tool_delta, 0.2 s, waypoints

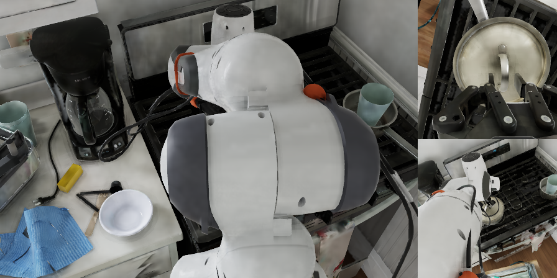R 44 782 708, 0 100 0, -70 0 71, 37. Camera 969, -1 76 66, 100 1 0

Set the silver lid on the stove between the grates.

R501500515500500499501
